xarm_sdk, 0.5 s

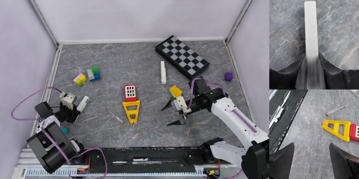R 138 -99 176, -23 90 -36, 93 31 20, 66. L 234 353 31, 72 -39 -58, -47 -88 1, 20. Camera -164 13 955, 49 3 -87, 0 -100 -3
right.set_servo_cartesian([137.9, -98.9, 176.2, 151.6, -65.5, 134.9])
right.set_gripper_position(666)
left.set_servo_cartesian([234.2, 353.4, 30.9, 179.2, -54.8, -27.5])
left.set_gripper_position(205)

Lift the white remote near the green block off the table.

right.set_servo_cartesian([137.8, -98.8, 176.3, 151.5, -65.6, 135.0])
right.set_gripper_position(660)
left.set_servo_cartesian([229.4, 341.4, 70.5, 175.4, -54.5, -25.4])
left.set_gripper_position(151)
